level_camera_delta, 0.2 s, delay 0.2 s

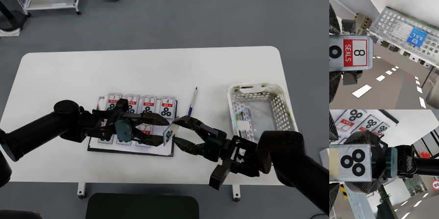R -23 697 243, -88 19 44, 5 -88 48, 66. L -37 688 232, 99 -3 -16, 5 -88 48, 57. Camera 858, -6 91 41, 100 7 0

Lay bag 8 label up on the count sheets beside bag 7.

R502500501500500500506 L501499500500500500485
